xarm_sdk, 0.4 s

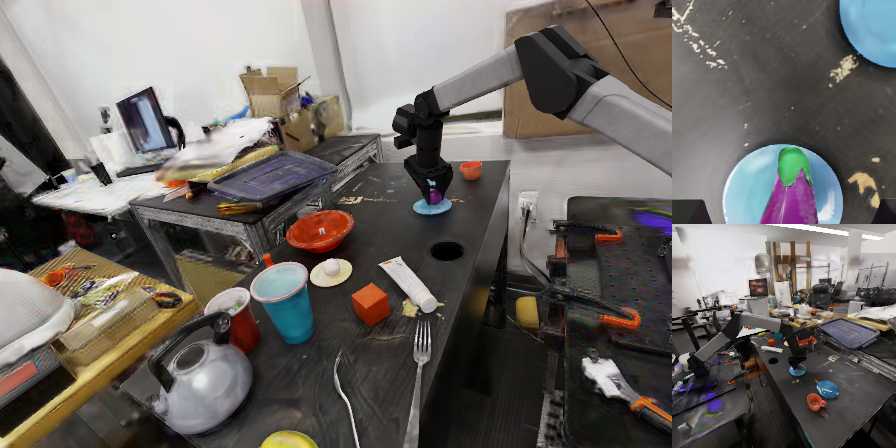R 484 -207 40, 21 -23 -95, -69 -72 2, 34. Camera 229 544 439, 55 -69 -47, -83 -51 -22
arm.set_servo_cartesian([484.5, -206.6, 39.8, 178.8, -18.2, -43.4])
arm.set_gripper_position(387)

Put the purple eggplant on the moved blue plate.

arm.set_servo_cartesian([481.9, -204.7, 31.9, 179.6, -16.3, -43.6])
arm.set_gripper_position(0)
